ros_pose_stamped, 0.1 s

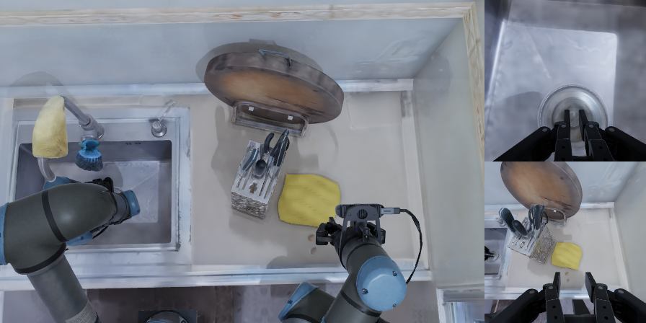R 259 -172 424, 46 1 -89, 0 -100 -1, 41. L 419 468 -193, 3 -28 -96, -99 -11 0, 16. Camera 109 41 1594, 24 0 -97, -2 -100 0
right_pose: {position: {x: 0.2589, y: -0.1721, z: 0.4242}, orientation: {x: -0.972, y: 0.000, z: -0.237, w: 0.007}}
right_gripper: {position: 0.0405}
left_pose: {position: {x: 0.4189, y: 0.4675, z: -0.1934}, orientation: {x: 0.738, y: -0.660, z: 0.105, w: 0.094}}
left_gripper: {position: 0.0160}

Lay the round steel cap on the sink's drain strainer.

right_gripper: {position: 0.0407}
left_pose: {position: {x: 0.4189, y: 0.4689, z: -0.1955}, orientation: {x: 0.739, y: -0.659, z: 0.104, w: 0.094}}
left_gripper: {position: 0.0001}
